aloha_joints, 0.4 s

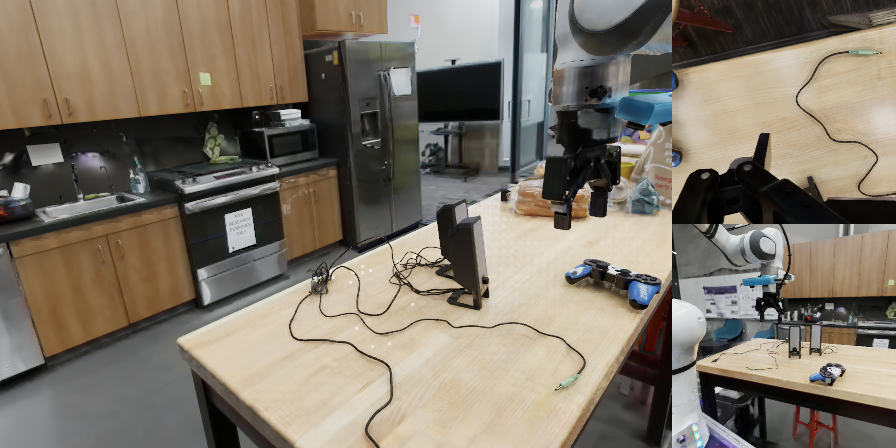R joints -3 -32 -4 -146 0 112 -5, 362 -43 205, -6 3 -100, 2 100 3, 88. Camera 66 550 413, 81 -50 -30, -54 -84 -8
[-0.057, -0.563, -0.069, -2.542, -0.005, 1.949, -0.093, 1.00]

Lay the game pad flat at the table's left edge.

[-0.113, -0.485, -0.153, -2.554, -0.059, 2.056, -0.192, 1.00]
